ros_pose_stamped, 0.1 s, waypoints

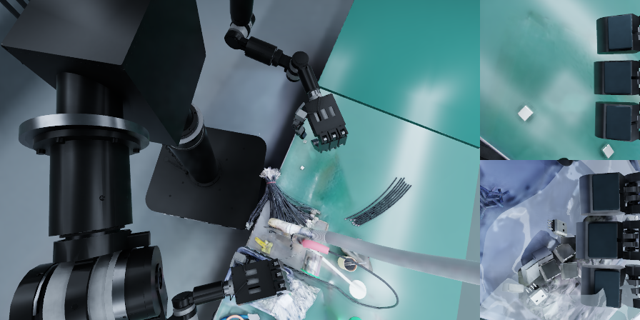R 367 -416 22, 18 -19 -96, -95 22 -22, 16, tips -110 -72 125, -92 -90 122, -68 -108 122, -46 -127 115. L 453 89 103, 0 12 -99, 93 -38 -5, 31, tips -112 68 129, -101 102 127, -78 123 128, -54 140 120. Base. Camera 253 -316 920, -6 31 -95, 98 19 0
right_pose: {position: {x: 0.3671, y: -0.4162, z: 0.0218}, orientation: {x: -0.609, y: 0.782, z: -0.133, w: 0.013}}
right_gripper: {position: 0.0157}
right_thumb: {thumb_x: -0.1104, thumb_y: -0.0719, thumb_z: 0.1252}
right_index: {index_x: -0.0915, index_y: -0.0897, index_z: 0.1218}
right_middle: {middle_x: -0.0680, middle_y: -0.1077, middle_z: 0.1223}
right_ring: {ring_x: -0.0461, ring_y: -0.1265, ring_z: 0.1150}
left_pose: {position: {x: 0.4532, y: 0.0886, z: 0.1032}, orientation: {x: -0.829, y: -0.556, z: -0.033, w: 0.052}}
left_gripper: {position: 0.0311}
left_thumb: {thumb_x: -0.1120, thumb_y: 0.0676, thumb_z: 0.1293}
left_index: {index_x: -0.1005, index_y: 0.1024, index_z: 0.1273}
left_middle: {middle_x: -0.0781, middle_y: 0.1229, middle_z: 0.1279}
left_ring: {ring_x: -0.0545, ring_y: 0.1402, ring_z: 0.1199}
base: {forward: 0.0000, left: 0.0000, turn_left: 0.000}

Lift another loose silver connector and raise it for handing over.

right_pose: {position: {x: 0.3658, y: -0.4193, z: 0.0149}, orientation: {x: -0.609, y: 0.782, z: -0.133, w: 0.013}}
right_gripper: {position: 0.0153}
right_thumb: {thumb_x: -0.1110, thumb_y: -0.0722, thumb_z: 0.1248}
right_index: {index_x: -0.0909, index_y: -0.0889, index_z: 0.1214}
right_middle: {middle_x: -0.0672, middle_y: -0.1067, middle_z: 0.1218}
right_ring: {ring_x: -0.0456, ring_y: -0.1258, ring_z: 0.1146}
left_pose: {position: {x: 0.4534, y: 0.0888, z: 0.1029}, orientation: {x: -0.830, y: -0.555, z: -0.032, w: 0.052}}
left_gripper: {position: 0.0304}
left_thumb: {thumb_x: -0.1125, thumb_y: 0.0682, thumb_z: 0.1288}
left_index: {index_x: -0.1002, index_y: 0.1020, index_z: 0.1269}
left_middle: {middle_x: -0.0778, middle_y: 0.1224, middle_z: 0.1276}
left_ring: {ring_x: -0.0542, ring_y: 0.1398, ring_z: 0.1197}
